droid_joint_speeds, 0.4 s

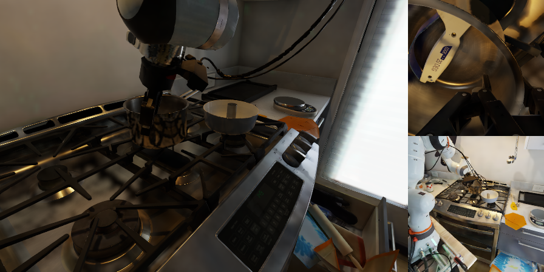R joints 26 28 -3 -113 15 157 -51, 629 271 113, 22 17 -96, -86 51 -11, 37. Camera 163 409 333, 74 -49 -45, -53 -85 4

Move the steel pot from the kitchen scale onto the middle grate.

[0.01, -0.22, -0.03, -0.10, -0.03, -0.12, 0.03, 0.38]
